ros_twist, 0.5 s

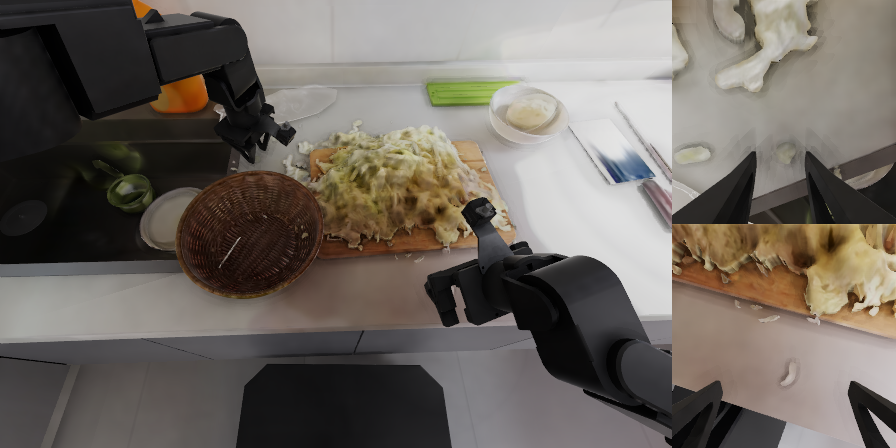R 369 -159 62, 41 15 -90, 35 -94 0, 99. L 656 194 18, 0 0 -100, -88 47 0, 38. Base. Camera 219 25 483, 50 0 -87, 1 -100 0

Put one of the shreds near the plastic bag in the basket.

right_twist: {linear: {x: 0.000, y: 0.000, z: 0.000}, angular: {x: 0.00, y: 0.00, z: 0.00}}
right_gripper: {position: 0.099}
left_twist: {linear: {x: -0.001, y: 0.004, z: -0.011}, angular: {x: 0.02, y: 0.00, z: 0.00}}
left_gripper: {position: 0.038}
cmd_vel: {linear: {x: 0.000, y: 0.000}, angular: {z: 0.000}}
